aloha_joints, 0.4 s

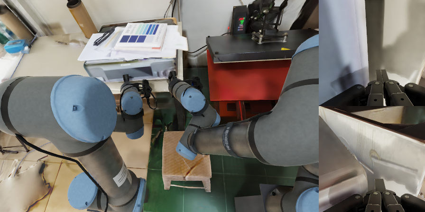R joints -26 -118 -121 18 61 128, 517 103 234, 72 37 -58, -62 -3 -78, 0. L joints -91 -108 -144 33 113 86, 506 323 235, 72 38 -58, -61 -4 -79, 2. Camera -4 3 936, 47 17 -87, 8 -99 -15
[-1.594, -1.887, -2.508, 0.571, 1.974, 1.503, 0.02, -0.453, -2.064, -2.114, 0.311, 1.063, 2.226, 0.00]

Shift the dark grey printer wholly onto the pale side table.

[-1.585, -1.893, -2.497, 0.569, 1.967, 1.509, 0.02, -0.461, -2.075, -2.100, 0.307, 1.068, 2.220, 0.00]
